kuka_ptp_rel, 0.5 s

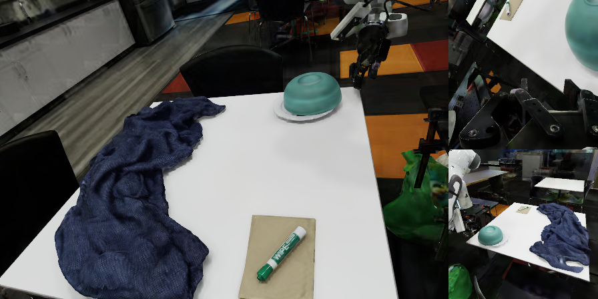R joints -18 58 -47 -105 64 71 53, 333 -262 68, 18 88 -44, 53 -46 -71, 55. Camera 433 530 465, 34 -74 -59, -94 -26 -22

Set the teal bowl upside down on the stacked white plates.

PTP_REL {A1 0.17, A2 -0.12, A3 0.00, A4 -0.05, A5 -0.01, A6 0.24, A7 0.02}
GRIP(88.2)
